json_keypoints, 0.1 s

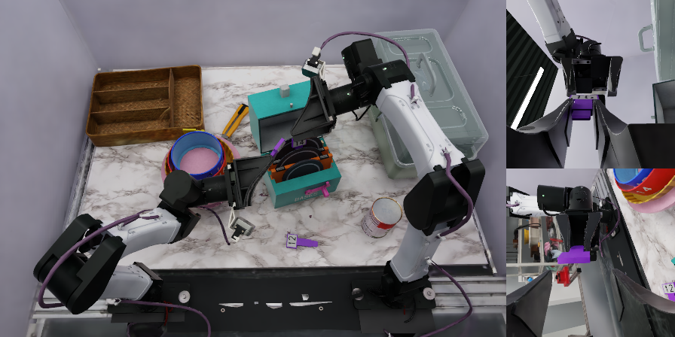R 289 -55 316, -16 95 -26, 39 -18 -90, 62. L 222 10 285, 6 -98 20, 39 -17 -90, 20. Camera -156 38 956, 48 0 -88, -1 -100 -1
{"right": {"points": [308.0, -168.9, 346.6, 272.6, -47.4, 352.8, 304.4, -61.8, 279.1]}, "left": {"points": [215.3, 126.8, 260.6, 229.9, 6.3, 267.3, 214.3, 12.9, 303.1]}}

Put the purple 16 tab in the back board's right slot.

{"right": {"points": [304.4, -171.2, 351.9, 268.7, -49.7, 358.9, 301.7, -63.6, 284.6]}, "left": {"points": [213.8, 132.5, 256.2, 227.2, 13.9, 271.7, 219.3, 17.0, 289.8]}}
